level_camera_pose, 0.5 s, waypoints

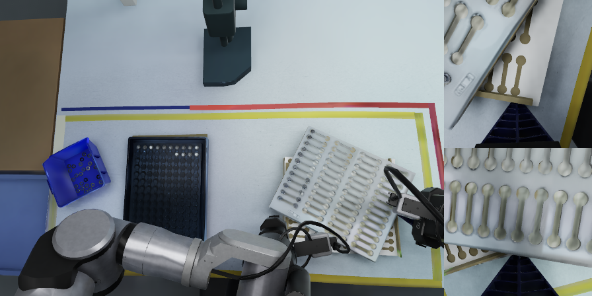R 353 702 -61, -31 95 2, 32 8 94, 0. L 78 702 -124, 26 96 6, 16 2 -99, 0. Camera 717, -10 99 14, 100 10 0
R588675235469595502532508594000 L519676219526596506516502401000

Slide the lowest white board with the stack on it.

R588675234466594502531509595000 L520675217530595504514500401000
